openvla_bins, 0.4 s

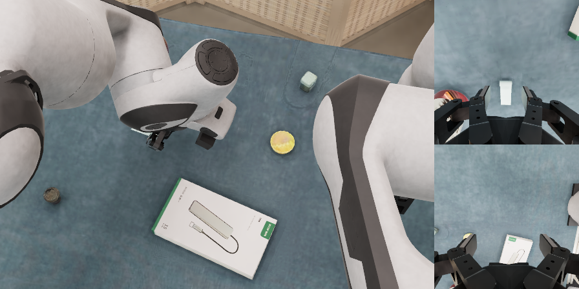R 227 36 750, -1 43 90, -17 89 -42, 85. L -110 -31 1069, -34 25 91, -37 85 -37, 45. Camera 1003, 0 -40 -91

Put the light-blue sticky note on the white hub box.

128 128 128 128 128 128 255 128 128 128 128 128 128 134
